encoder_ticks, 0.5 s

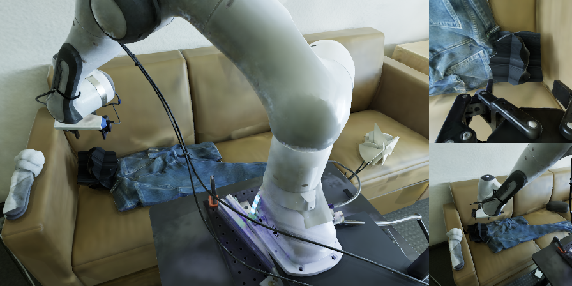R joints 48 56 -8 -91 6 158 49, 557 463 287, 18 8 -98, 20 97 12, 89. Camera -319 281 918, 72 -24 -65, -32 -95 0
2589,2680,1960,1007,2117,3846,2602,89

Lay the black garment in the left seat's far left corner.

2595,2651,1956,973,2117,3849,2601,89
